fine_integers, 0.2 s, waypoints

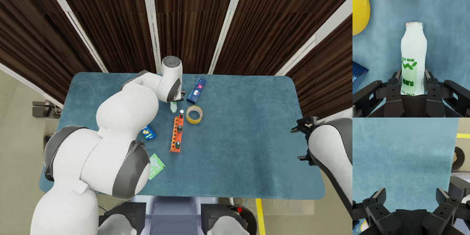R 352 -435 300, 0 0 -100, -100 -3 0, 85. L 657 11 19, 0 0 -100, -12 99 0, 34. Camera 242 -18 848, 34 1 -94, 2 -100 0
35176,-43538,29984,22508,-21870,15,8491,65718,1082,1866,1871,-31346,-69,3353

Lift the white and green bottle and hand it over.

35188,-43530,29979,22509,-21871,15,8491,65652,1026,2944,2331,-31101,327,6
